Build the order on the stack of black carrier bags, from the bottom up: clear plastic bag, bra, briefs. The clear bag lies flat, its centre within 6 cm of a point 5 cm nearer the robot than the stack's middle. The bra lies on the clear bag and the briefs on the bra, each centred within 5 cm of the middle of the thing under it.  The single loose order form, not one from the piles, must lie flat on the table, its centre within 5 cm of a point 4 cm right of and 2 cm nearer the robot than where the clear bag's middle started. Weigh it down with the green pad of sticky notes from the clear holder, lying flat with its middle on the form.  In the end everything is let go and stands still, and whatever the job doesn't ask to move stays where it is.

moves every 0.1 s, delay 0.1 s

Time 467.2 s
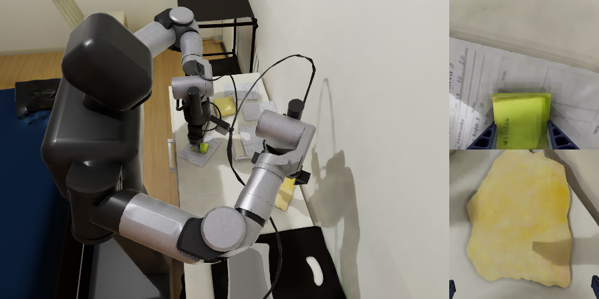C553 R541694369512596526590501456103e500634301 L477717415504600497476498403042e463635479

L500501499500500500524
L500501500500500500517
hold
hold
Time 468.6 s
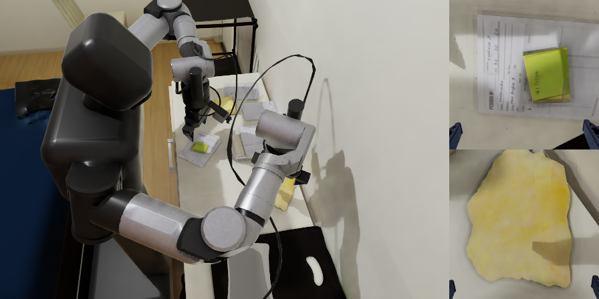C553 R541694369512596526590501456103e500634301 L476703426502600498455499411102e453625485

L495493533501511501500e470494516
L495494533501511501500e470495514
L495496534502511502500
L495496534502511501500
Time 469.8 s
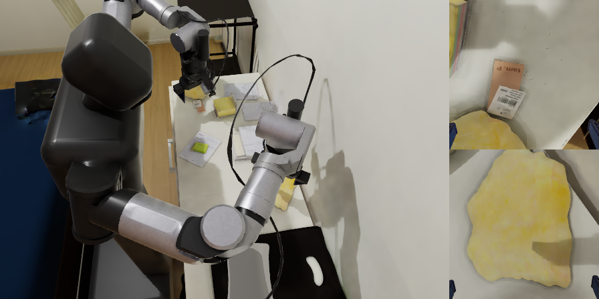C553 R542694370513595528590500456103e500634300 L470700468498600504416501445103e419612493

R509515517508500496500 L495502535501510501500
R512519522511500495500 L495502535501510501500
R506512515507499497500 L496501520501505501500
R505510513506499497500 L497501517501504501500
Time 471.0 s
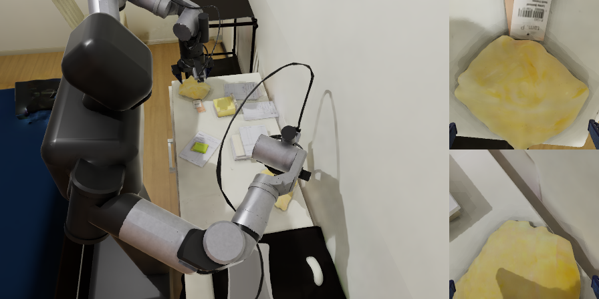C553 R550706385524583550590500456103e498646298 L467701492498600508405500469103e410607491

R502503505502500499500 L499500506
R502504505502500499500 L498501505500502501500
R502504505502500498500 L499501505
R502504505502499499500 L499500505500502500500
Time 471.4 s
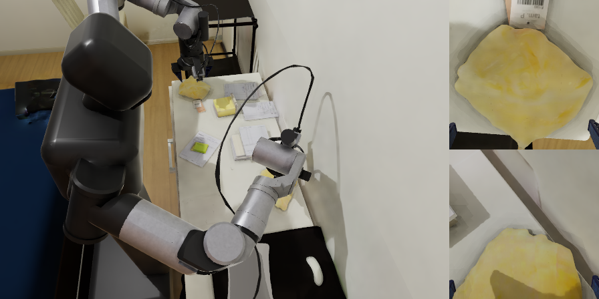C553 R551707386526581553590500455103e498647298 L467702494497600508404500472103e409606491

R500503503 L499500503
hold
hold
hold
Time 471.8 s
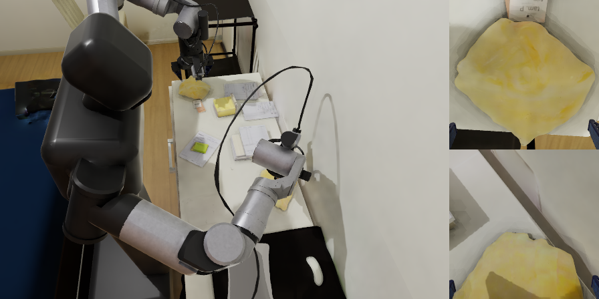C553 R551708387526581553590500456103e497648298 L467702495498600508404500473103e409606491

hold
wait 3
R501502501500501499500
R501504503
R500505502
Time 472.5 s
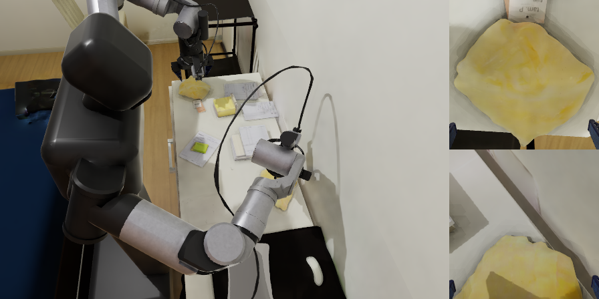C553 R552708388527580554590500456103e497648299 L467702495498600508404500473103e409606491

R500506502
R501507501
R500506502500501499500
R501506501
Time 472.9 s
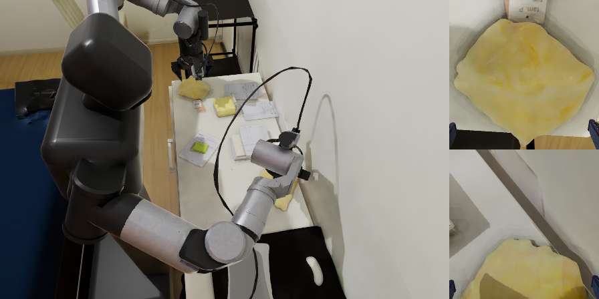C553 R552710389528580554589499455103e497649300 L467702495498600508404500473103e409606491

R500507502
R500506501499501500500
R501506500
R500507500
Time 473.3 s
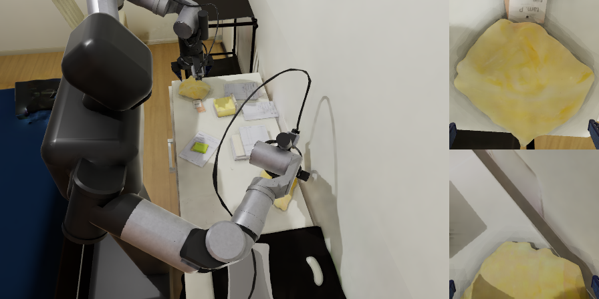C553 R552712390528580553589499454103e497650300 L467702495498600508404500473103e409606491

R501506500
R500506499
R500507499
R500507499
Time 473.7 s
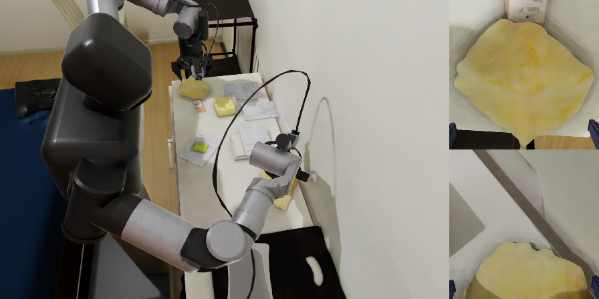C553 R552714390528580553589499454103e497651301 L467702495498600508404500473103e409606491

R500505499
R501504499
R500504499
R500504499
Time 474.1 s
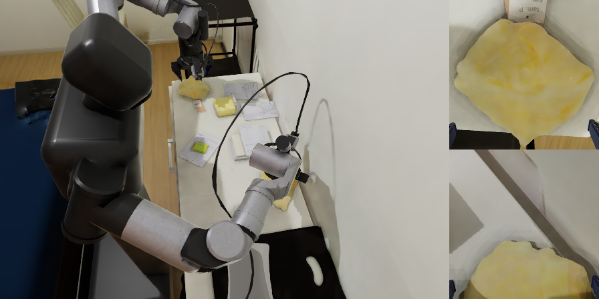C553 R552715390528580553589499454103e497652301 L467702495498600508404500473103e409606491

R500504499
R500504499
R500504499
R500503499
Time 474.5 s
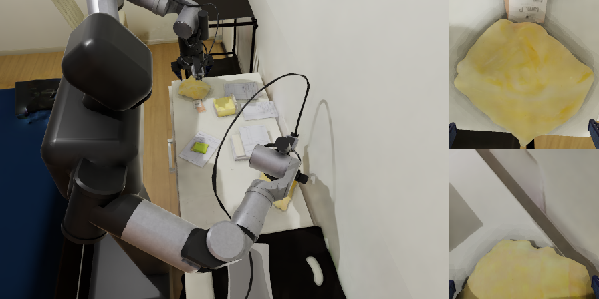C553 R552716390528580553589499454103e497652301 L467702495498600508404500473103e409606491

R500504499
R500504499
R500504499
R500504499
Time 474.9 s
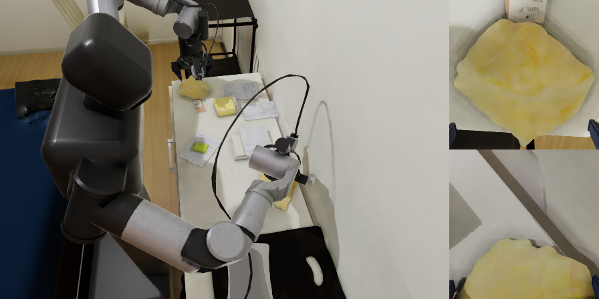C553 R552717390528580553589499454103e497653301 L467702495498600508404500473103e409606491

R500503499
R500502499
hold
hold
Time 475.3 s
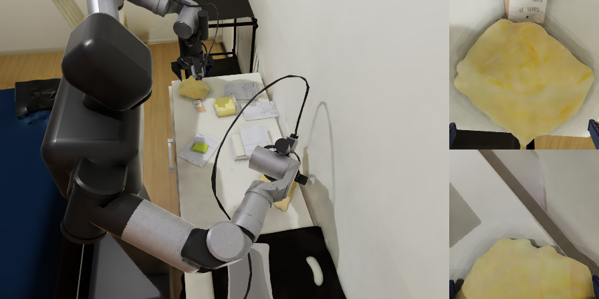C553 R552718390529580553589499454103e497653301 L467702495498600508404500473103e409606491

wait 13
R500500500499500500500 L497505505
R500499500498500500500 L495509509
L491515516500498501500
L489520520
L489522518
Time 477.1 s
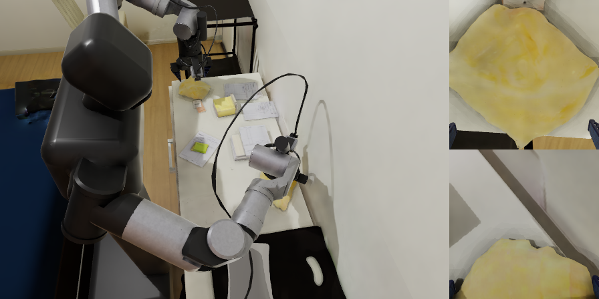C553 R552718390529581552589498454103e497653302 L464707501498600508404500472103e409607491

L491520513
L496518506
L500516502
L502512500
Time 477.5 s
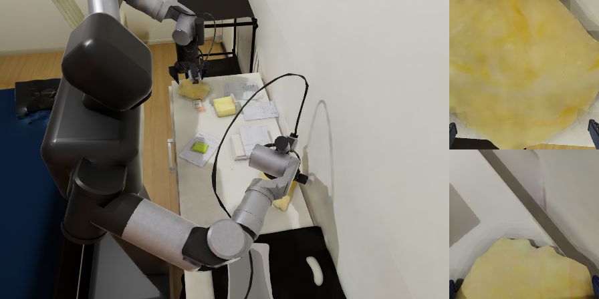C553 R552718390529581551589498454103e497653302 L461715504497600508404499471103e409608492

L501509500
L501506500
L500504500
R500500500500500500460 L501502500500499500460
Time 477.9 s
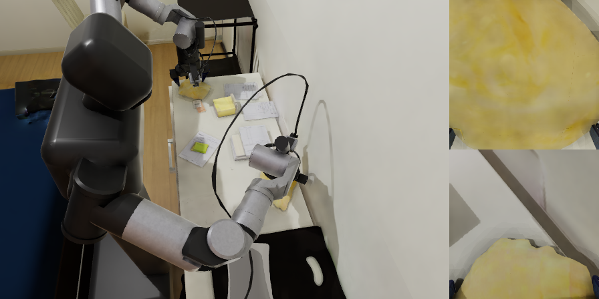C553 R552718390529581551589498454103e497652302 L461717504497600508404499472103e411609492

R500500500500500500460 L500501500500499500460
R500500500500500500460 L500501499500500500460
R500500500500500500460 L500501499500500500460
R500500500500500500460 L500501499500500500460
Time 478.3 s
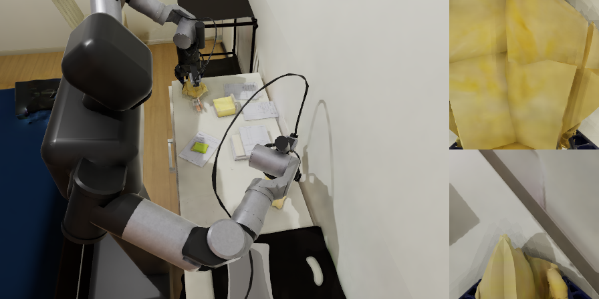C553 R552718390528581551589498454044e497652302 L462718504497600508404500471050e411610492

R500500500500500500460 L500501499500500500460
R500500500500500500465 L500501499500500500460
R500500500500500500465 L499501499500500500460
R500500500500500500465 L499500500500500500461
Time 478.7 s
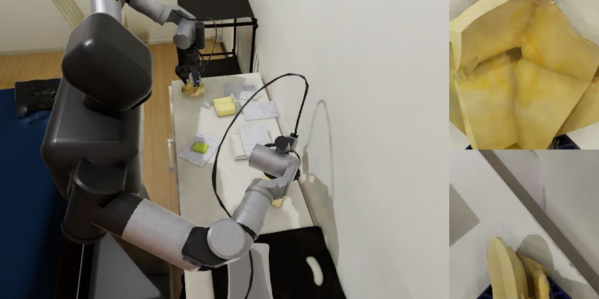C553 R552718390529581551589498454035e497652302 L462718504497600508404500471040e411610492

R500497500 L499497500
R500494500 L500494500
R497485497 L501485498
R494477494 L504478497
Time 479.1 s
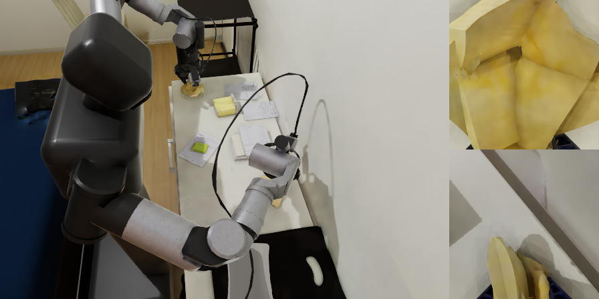C553 R551716389528582551589498454035e497651300 L461716504496600508404499470040e410609492

R490465490 L508467493
R485457488 L509459490
R492470493 L509472494
R498488500 L505490498
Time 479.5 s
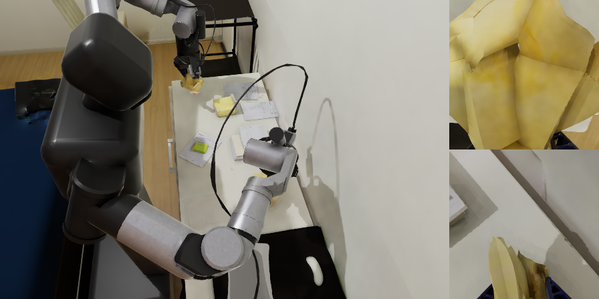C553 R547703385529581551589498454035e497646295 L463703501497600508404499470038e407606491

L501498500
hold
L501498500
L501498500
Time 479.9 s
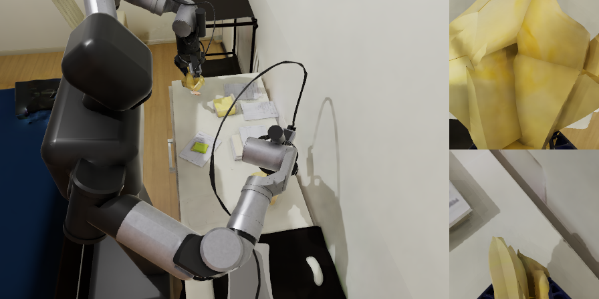C553 R547703385528581551589498454035e497645295 L463703500497600508404499471037e406606491

hold
hold
hold
hold
hold
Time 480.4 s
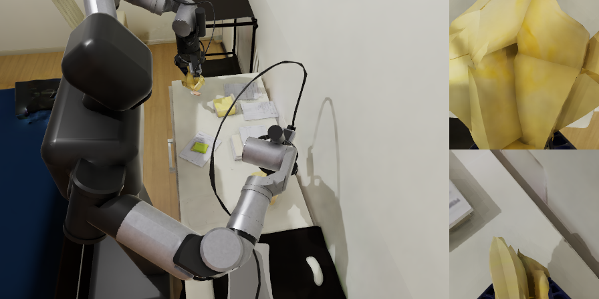C553 R547703385528581551589498454035e497645295 L463703501497600508404500471036e406606491

hold
hold
hold
hold
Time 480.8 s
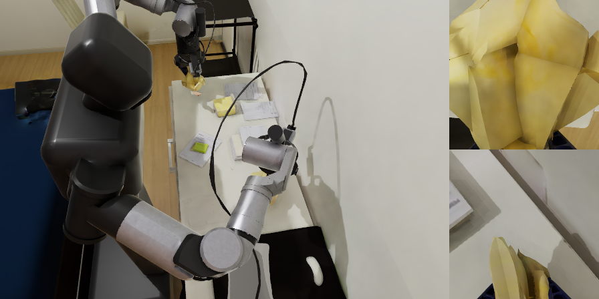C553 R547703385528581551589498454035e497645295 L463703500497600508404500471036e406606491

hold
hold
hold
hold
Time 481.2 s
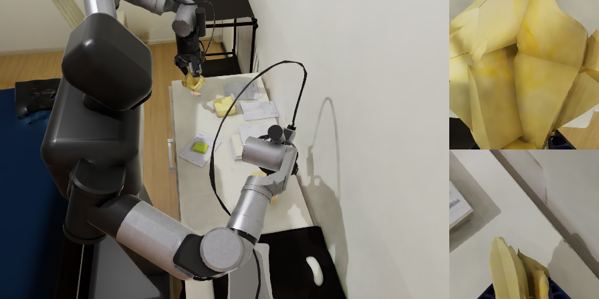C553 R547703385528581551589498454035e497645295 L463703500497600508404500471035e406606491

hold
hold
hold
hold
hold
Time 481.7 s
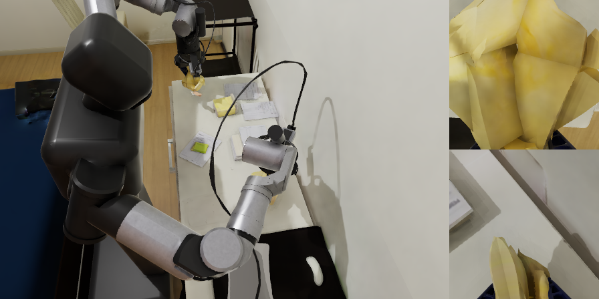C553 R547703385528581551589498454034e497645295 L463703500497600508404500471035e406606491

hold
hold
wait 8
R501497494 L503497494
R502493488500501500490 L506495488499501500490
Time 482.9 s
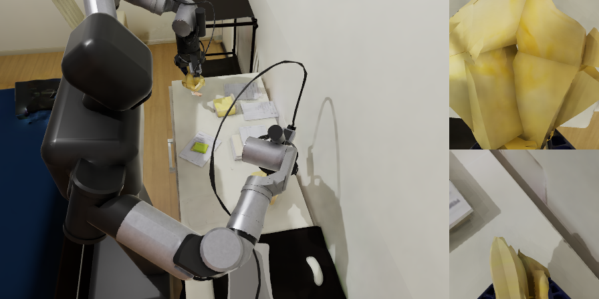C553 R547702384528581551589498454034e496644293 L463702500497600508404499470035e407606491

R504489478500502500490 L512491479498501499490
R504486472500502500490 L514488473497500499490
R506487468499503500490 L515486470497501499490
R505489469499503500490 L515486470497501499490
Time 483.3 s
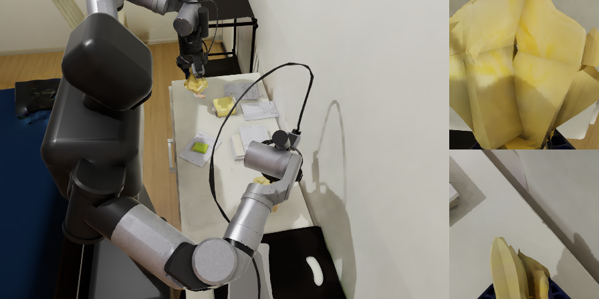C553 R549697374530581550587498451034e494641287 L468698490498600504404499471035e409607491

R505492468500503501490 L515487469497501499490
R506494467 L515488469497501499490
R506497466500503500490 L514490469497502499490
R507498465499503500490 L514491468497502499490
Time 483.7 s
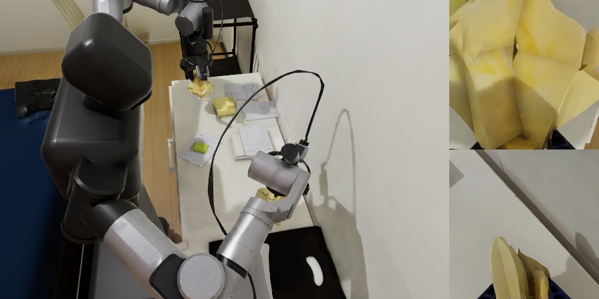C553 R551694360531581549585498448034e489638279 L473693477499600500404499472035e414609492

R505500466499502501490e488502484 L513493467497501499490
R506500466500503501490e487503485 L512494467497501498490
R506501466500503501490 L511496466497501499490
R507500465500503500490 L510497466497501499490
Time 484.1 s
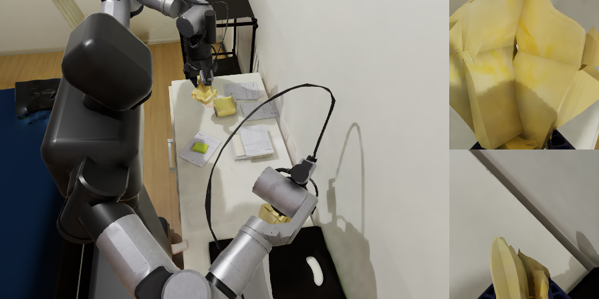C553 R553693346532582547584499446034e484638272 L478691464500600496404499473034e422612493

R507500465500503500490 L510498466497501499490
R507501465500504500490 L510498466497501499490
R507500465500504500490 L510499465497501499490
R506500465 L510499465497501499490
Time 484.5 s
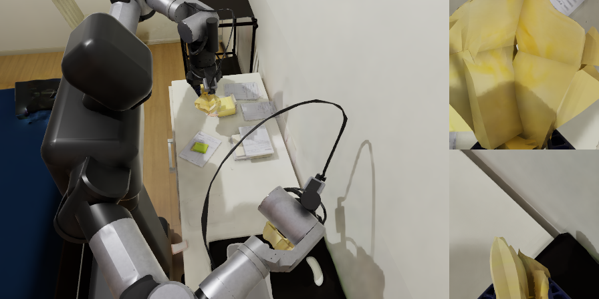C553 R555693332534582546582499442034e479636267 L482690450501600491404499473034e431615492

R507500465500503501490 L510499466497502499490
R507501465500504501490 L510499467497501499490
R507501464500503501490 L510499466497501499490e528515493
R506501464500503501490 L511498466497501499490e529516492
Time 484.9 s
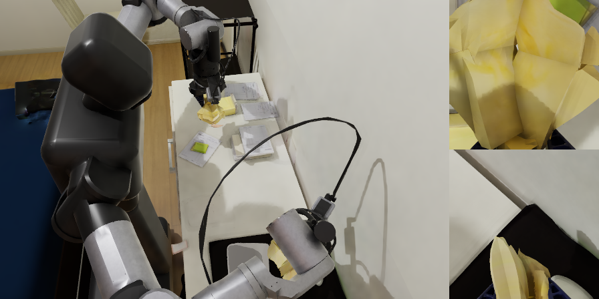C553 R558693319534582545580499440034e475634264 L486690436502599487403499475034e442618490

R507500464499504500490 L510499466496500499490
R506500465499503500490e496504497 L510499466497500499490
R503501479e498506499 L511499465497501499490
R502502493 L510499466497501499490
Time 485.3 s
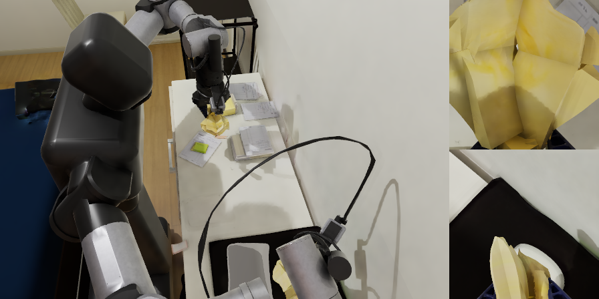C553 R560693306536583543578499437034e473634263 L489689421503598482403499476034e453623485

L510499467497500499490
L511499466497501499490
L511500466497501499490
L510500465497500499490
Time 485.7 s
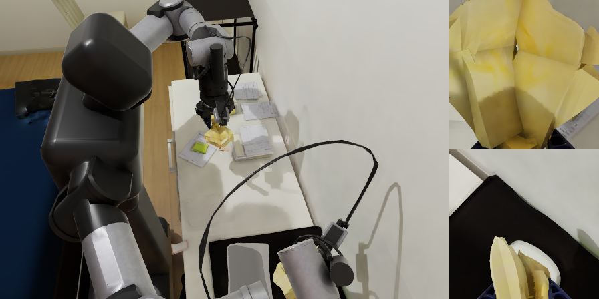C553 R560693306536583543578499437034e473635263 L494689406504597478403499477034e464626477

L509500465496500499490e522512479
L510500465496500499490e521513478
L509501466497500500490
L509500466497500499490
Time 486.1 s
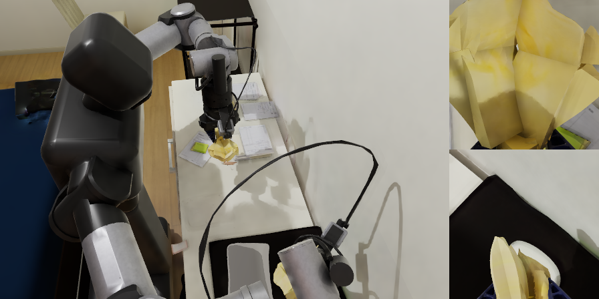C553 R560693306536583543578499437034e473635263 L497689393505596474403499478034e471629469

L509501466497500499490
L509501465497501499490
L509502465497500499490
L509502465497500500490
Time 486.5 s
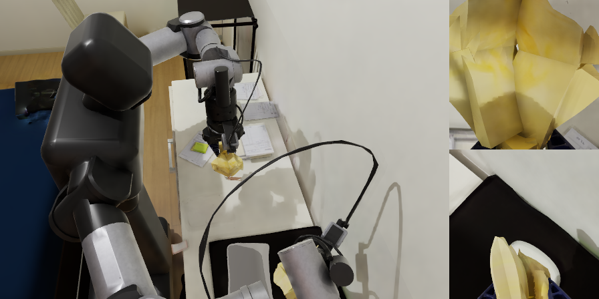C553 R560693306536583543578499437034e473635263 L500689379506595470402499478034e478630459

L508502466497500500490
L509501465497500499490e511510474
L509501465497500499490e510511473
L508501465496500500490
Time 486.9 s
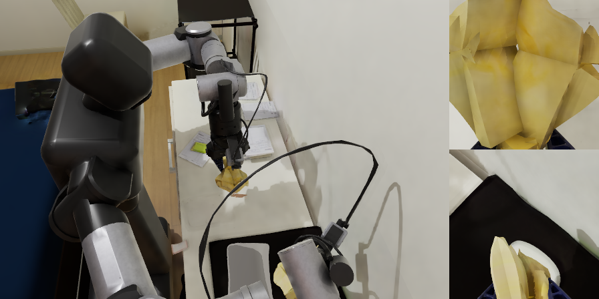C553 R560693306536583543578499437034e473635263 L503690365506594466402499480034e482633448

L509502466496500500490
L508502465497500499490
L508502465497500499490
L509501465497500499490
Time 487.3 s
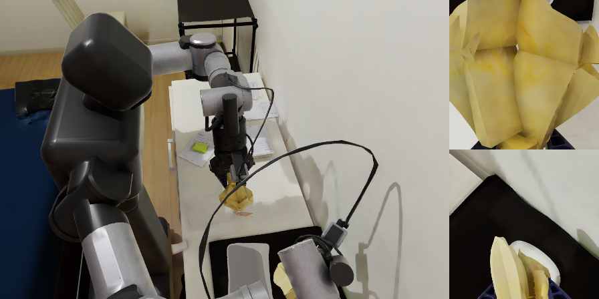C553 R560693306536583543578499437034e473635263 L507691349507592461402499480034e485635436

L510502466497500499490
L509503466497500499490
L508507467496500499490
L507511467496500499490
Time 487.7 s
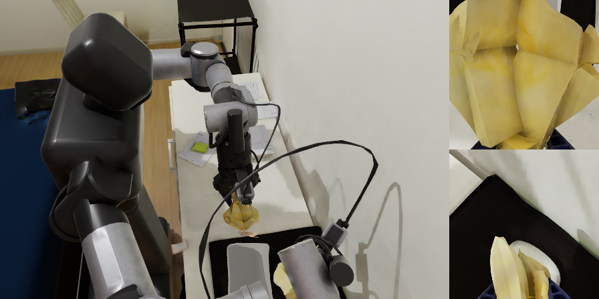C553 R560693306536583543578499437034e473635263 L510692335508590456402499481034e485637425

L505519472
L504524475
L502526482
L500525489
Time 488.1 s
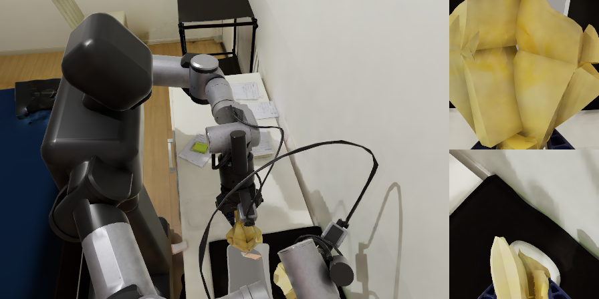C553 R560693306536583543578499437034e473635263 L511700326508589455402500481034e484640418

L500522494
L500513496
L500511497
L500512496e500498498
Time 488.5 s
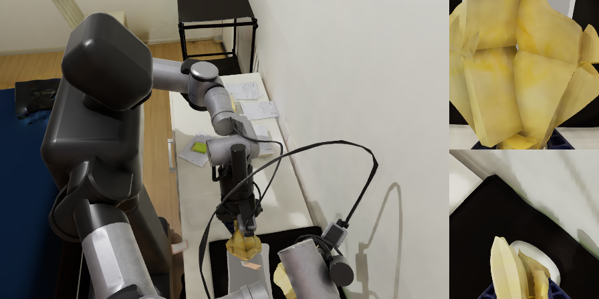C553 R560693306536583543578499437034e473635263 L511706325508589455402500481034e484642415

L498513497e500497498
L501509499
L501507499
L500506498
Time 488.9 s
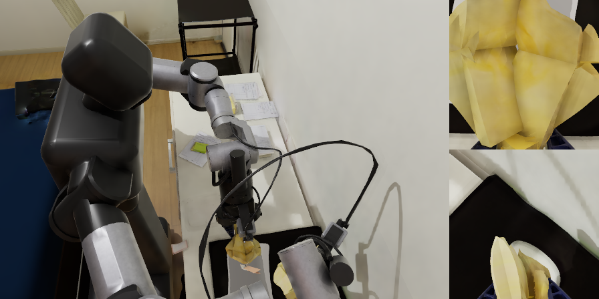C553 R560693306536583543578499437034e473635263 L511710324508589456402500481034e483642414

L499507498
L500507498
L499507498e500496498
L500505498e501494499
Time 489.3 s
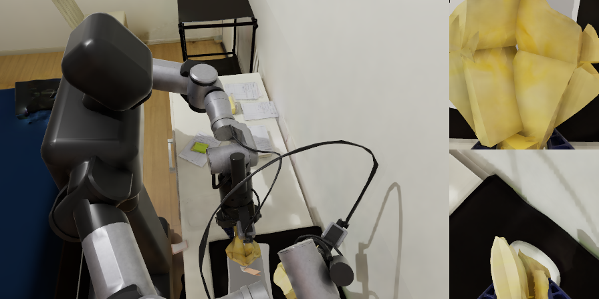C553 R560693306536583543578499437034e473635263 L510713323508589455402499481034e483643414

L502501500
hold
hold
hold
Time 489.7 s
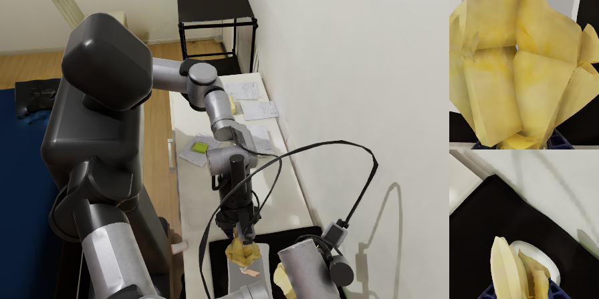C553 R560693306536583543578499437034e473635263 L510713323508589456402499481034e483642413

L500501500499500500514
hold
hold
L500501500500500500489
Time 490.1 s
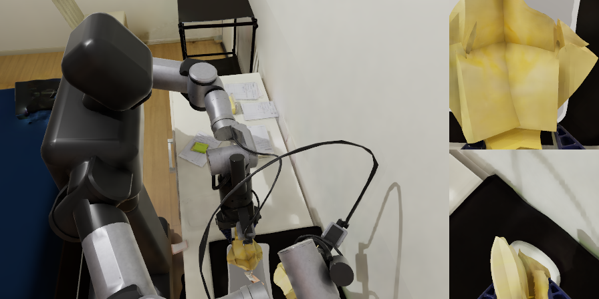C553 R560693306536583543578499437034e473635263 L511713323508589455402499481045e483642414

L500501500500500500490
L500502500500500500494e500494499
Le500493499
L502500501
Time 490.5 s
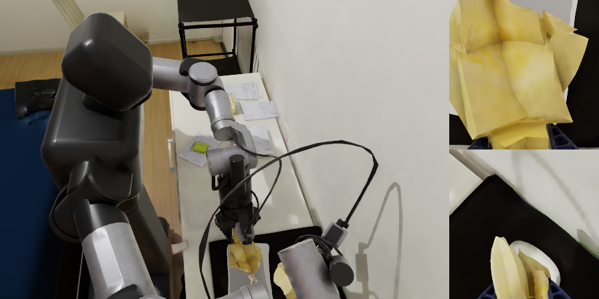C553 R560693306536583543578499437034e473635263 L510713323508589455402499481039e484641414

L501500500500500500509
L500500500500500500510
L499501500500500500526
L499501500500500500521
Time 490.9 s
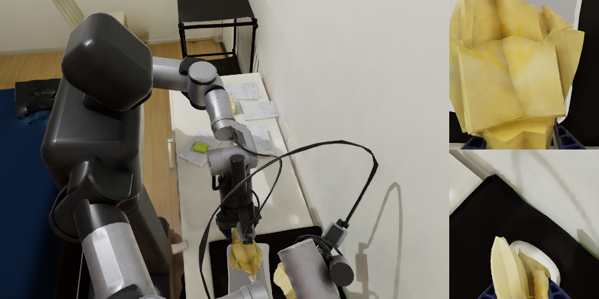C553 R560693306536583543578499437034e473635263 L510713323508589455402499481056e484640414

L499495501500500500511
L499490502e501487502
L498481505e502482507
L498475509
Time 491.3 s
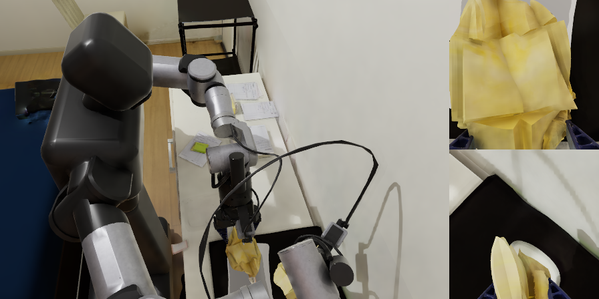C553 R560693306536583543578499437034e473635263 L510709324508589455402499481067e484636416

L495466512
L494460513
L494458513
L494459512
